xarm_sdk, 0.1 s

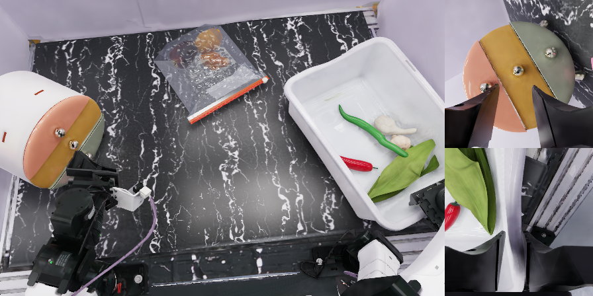R 96 -444 114, 14 -32 -94, -93 -35 -2, 25. L 255 315 159, 91 5 -42, -42 27 -87, 51. Camera 17 10 825, 35 -2 -94, -9 -100 -1
right.set_servo_cartesian([96.4, -443.6, 114.3, -178.8, -20.4, -69.6])
right.set_gripper_position(248)
left.set_servo_cartesian([255.0, 315.1, 158.8, -116.0, 15.1, -94.3])
left.set_gripper_position(510)

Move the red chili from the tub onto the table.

right.set_servo_cartesian([94.6, -444.0, 114.3, -179.8, -20.3, -69.2])
right.set_gripper_position(579)
left.set_servo_cartesian([255.0, 315.0, 158.8, -116.0, 15.1, -94.3])
left.set_gripper_position(512)
